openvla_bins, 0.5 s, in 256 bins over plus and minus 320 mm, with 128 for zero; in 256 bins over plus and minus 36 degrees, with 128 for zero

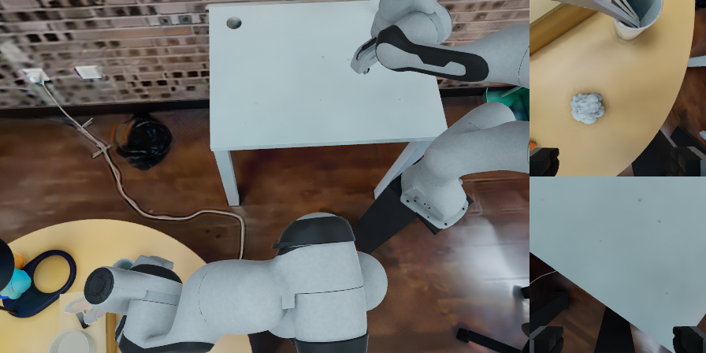R 315 -323 1173, 1 37 93, 78 -58 22, 78. L -269 313 1054, 16 38 91, 38 -88 30, 78. Camera 1293, 0 -35 -94

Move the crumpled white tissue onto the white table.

128 128 128 128 128 128 254 131 165 157 121 125 90 255
